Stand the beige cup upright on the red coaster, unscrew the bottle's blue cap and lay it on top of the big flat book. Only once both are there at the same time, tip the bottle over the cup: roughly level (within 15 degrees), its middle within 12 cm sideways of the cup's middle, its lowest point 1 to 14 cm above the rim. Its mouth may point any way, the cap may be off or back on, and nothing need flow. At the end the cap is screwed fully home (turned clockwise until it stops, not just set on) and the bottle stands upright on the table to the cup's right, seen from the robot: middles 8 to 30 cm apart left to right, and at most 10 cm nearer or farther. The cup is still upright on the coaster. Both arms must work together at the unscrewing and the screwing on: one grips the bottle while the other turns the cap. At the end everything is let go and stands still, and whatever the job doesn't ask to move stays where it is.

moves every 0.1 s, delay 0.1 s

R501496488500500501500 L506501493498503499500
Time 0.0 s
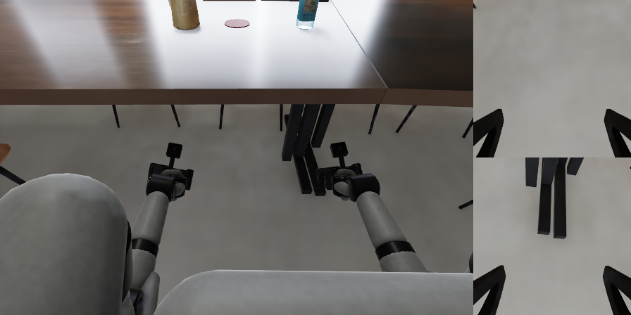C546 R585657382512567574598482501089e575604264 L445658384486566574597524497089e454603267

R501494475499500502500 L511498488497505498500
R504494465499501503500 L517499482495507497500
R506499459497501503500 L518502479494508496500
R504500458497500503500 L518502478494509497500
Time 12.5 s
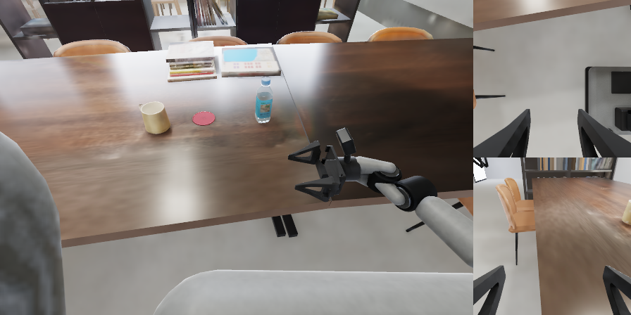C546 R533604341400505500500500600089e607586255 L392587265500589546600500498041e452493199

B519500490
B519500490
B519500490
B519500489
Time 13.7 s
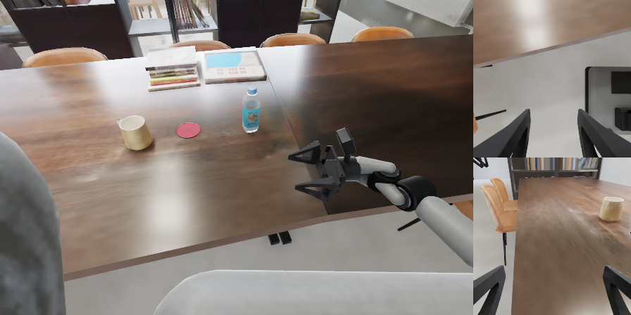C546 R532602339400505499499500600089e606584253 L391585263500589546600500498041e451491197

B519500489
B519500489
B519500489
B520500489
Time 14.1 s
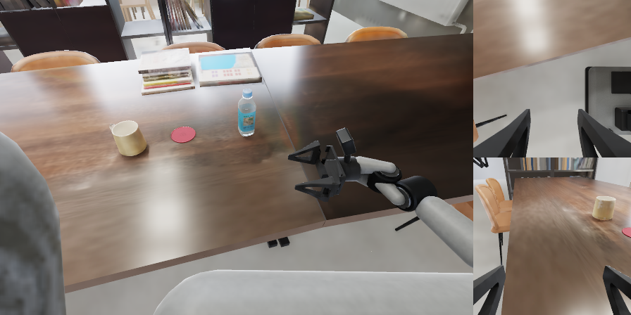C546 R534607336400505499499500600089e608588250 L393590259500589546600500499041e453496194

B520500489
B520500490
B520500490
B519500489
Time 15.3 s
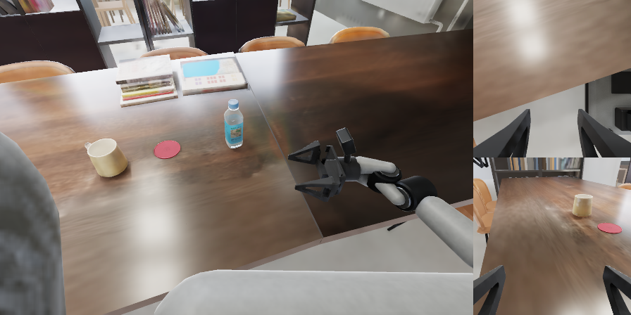C546 R533605340400505498498500600089e608586255 L393588261500589546600500500041e454494196

B519500489
B519500489
B519500490
B520500489
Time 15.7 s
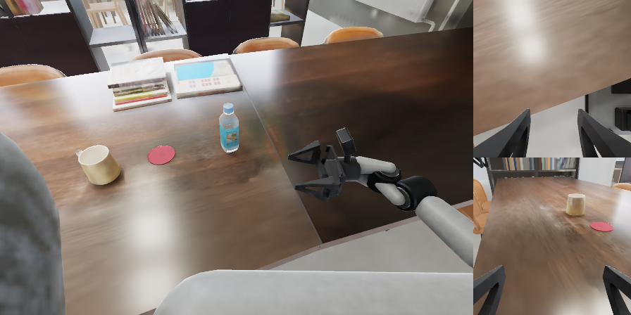C547 R532606340400505498498500600089e607588255 L392590262500589546600500499041e452495197

B520500489
B520500489
B520500489
B519500489
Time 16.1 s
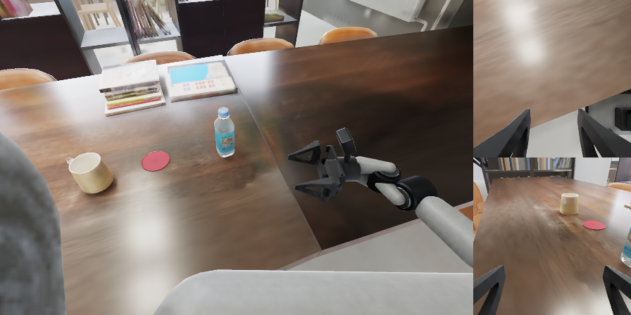C546 R533603342400505498498500600089e608585257 L393586264500589546600500500041e453492199

B519500490
B519501490
B520501489
B520501489
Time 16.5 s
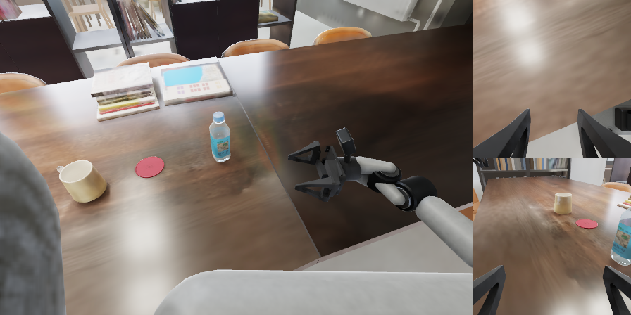C546 R535607340400505499499500600089e610589254 L394590263500589546600500499041e454496197

B520500489
B520500489
B520500490
B520500490
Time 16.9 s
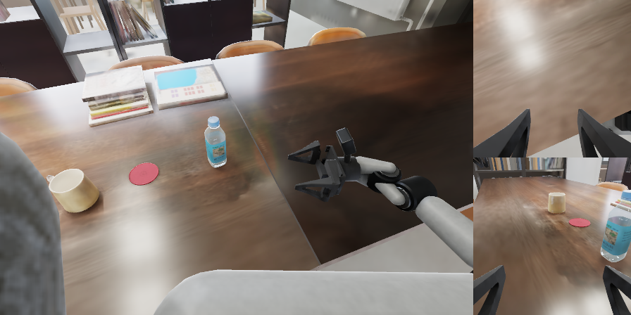C546 R533602339400505499499500600089e607584253 L392586262500589546600500498041e451491196

B519500489
B519500489
B519500489
B520501489
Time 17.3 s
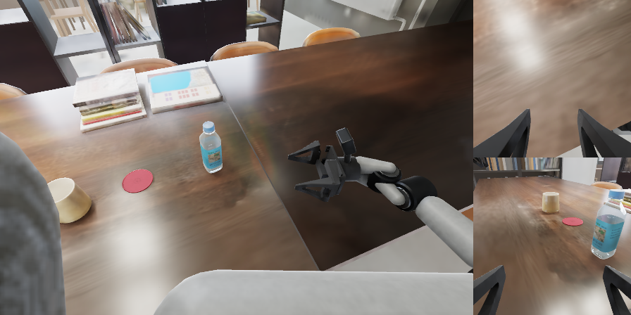C546 R531605339400505500500500600089e605587253 L390589263500589546600500498041e449494197

B520501490
B520501489
B520500489
B520500489
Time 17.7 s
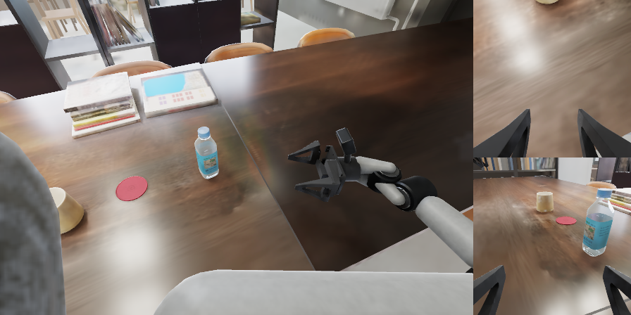C546 R530601340400505499499500600089e605583254 L389584263500589546600500499041e449490197

B520500489
B520500489
B519501490
B519501490
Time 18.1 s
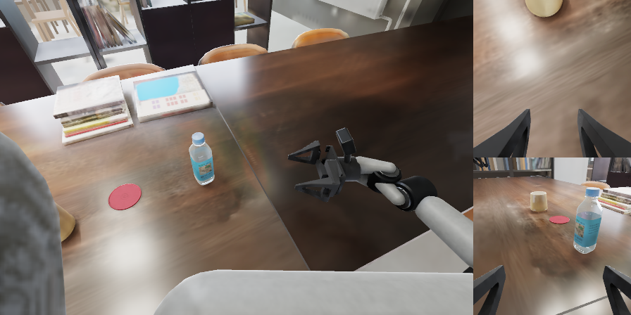C546 R532609340400505500500500600089e606590253 L391592264501589546600500498041e450498198

B519501489
B520500489
B520500489
B520500489
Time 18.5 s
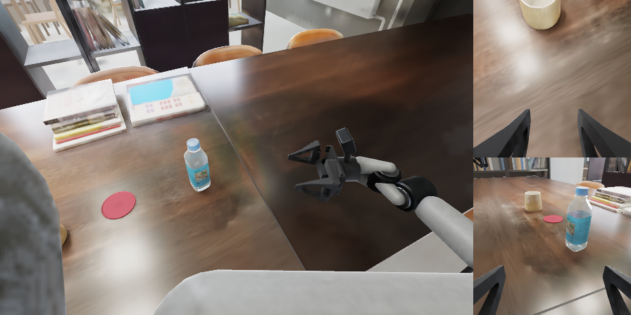C546 R532604340400505500500500600089e606585253 L391587263500589546600500498041e450493197

B520500490
B520500490
B520501489
B520501489
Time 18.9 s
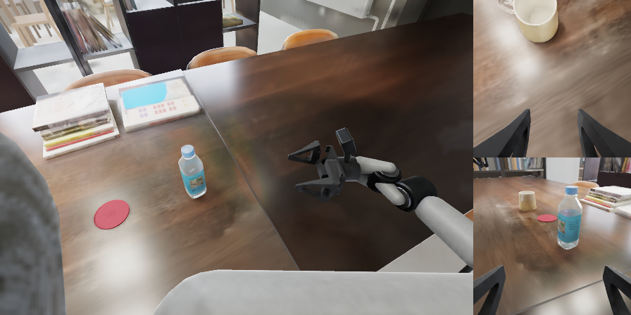C546 R534604340400505501501500600089e607586253 L392588266501589546600500497041e450494199

B520501489
B520500489
B519500489
B519500489
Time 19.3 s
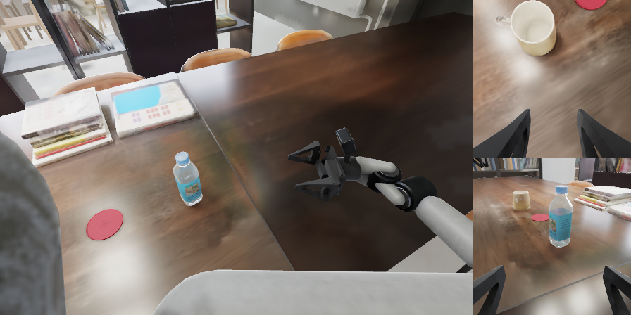C546 R533604342400505500500500600089e606586255 L391588267501589546600500497041e450494201

B519501489
B520501490
B520501490
B520500489
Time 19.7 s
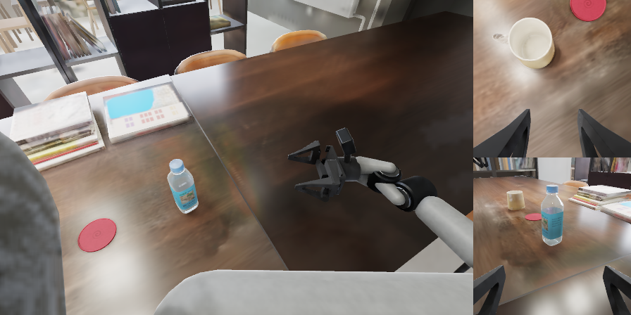C546 R534603338400505499499500600089e608585251 L393587261500589546600500498041e452492195

B520500489
B520500489
B520501489
B520501490
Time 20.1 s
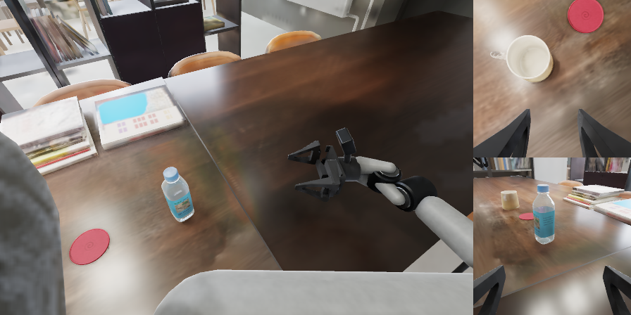C546 R530601340400505500500500600089e604582254 L389584264500589546600500498041e448490198

B519503493
B518506496
B517508498
B517509499
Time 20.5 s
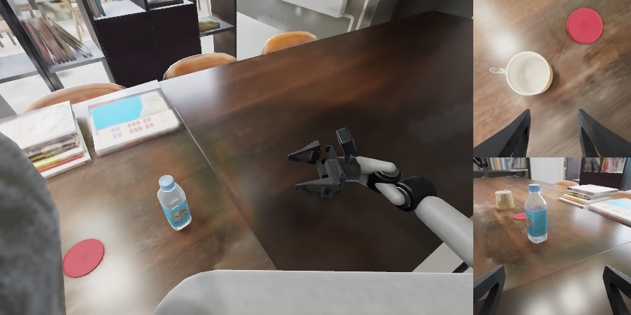C546 R530603340400505499499500600089e605585255 L390587263500589546600500499041e449493197

B517510500
B517510500
B513507500
B508504500
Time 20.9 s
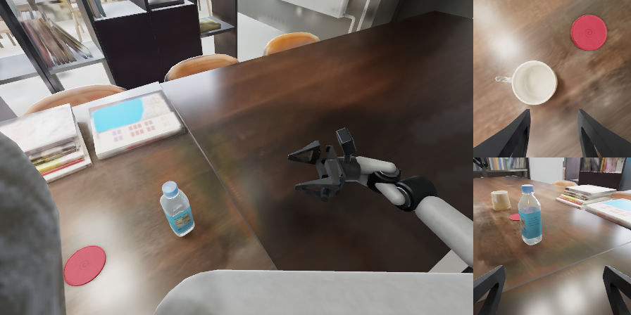C546 R529604341400505499499500600089e604586255 L389588264500589546600500499041e449493198

hold
hold
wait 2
R488501497500497500500 L501509500500497500500
R477502494500494500500 L502519501500494500500
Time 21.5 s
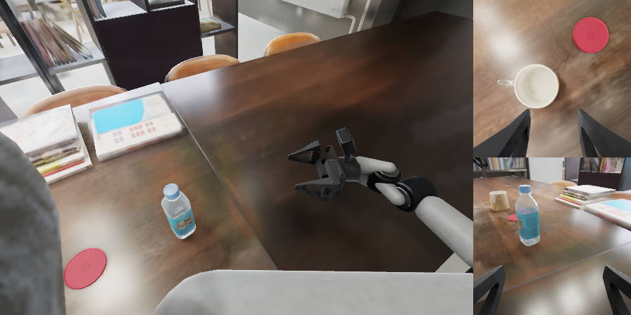C546 R530604339400505498497500600089e605586255 L391588261500589546600500500041e450493196

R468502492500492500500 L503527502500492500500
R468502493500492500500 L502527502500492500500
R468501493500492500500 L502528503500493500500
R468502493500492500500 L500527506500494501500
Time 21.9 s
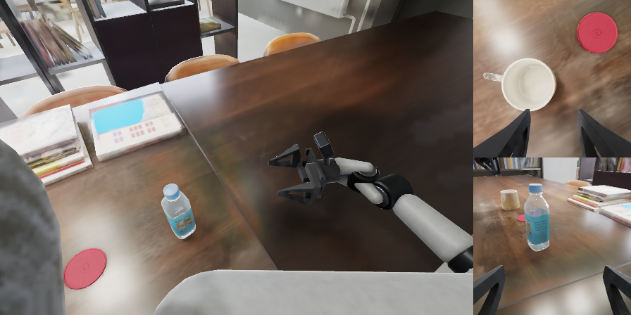C546 R517606335401505486486500599089e600589259 L393600261496589545599499512041e445496198

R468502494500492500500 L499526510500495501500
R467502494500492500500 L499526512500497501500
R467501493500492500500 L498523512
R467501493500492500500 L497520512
